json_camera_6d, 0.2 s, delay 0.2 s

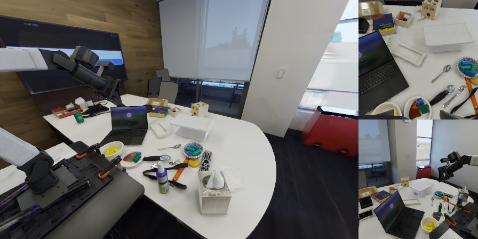R -327 -90 593, 41 28 87, 85 23 -47, 74. Camera 593, -3 -89 -46
{"arm": {"position": [-0.327, -0.090, 0.593], "rotation": [0.333, -0.932, 0.141, 0.850, 0.233, -0.472], "gripper": 0.074}}

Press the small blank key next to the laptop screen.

{"arm": {"position": [-0.327, -0.082, 0.613], "rotation": [0.318, -0.936, 0.154, 0.863, 0.218, -0.455], "gripper": 0.016}}
